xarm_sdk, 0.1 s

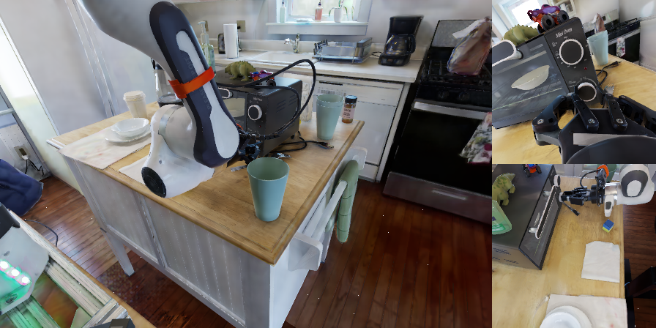R 567 -216 79, 98 -4 -18, -11 -93 -36, 43. Camera 12 -551 413, 71 46 -54, 52 -85 -4
arm.set_servo_cartesian([566.8, -216.1, 78.7, -116.4, -66.0, -68.1])
arm.set_gripper_position(410)

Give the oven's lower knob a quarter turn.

arm.set_servo_cartesian([577.2, -213.2, 73.6, -112.2, -63.2, -71.2])
arm.set_gripper_position(19)
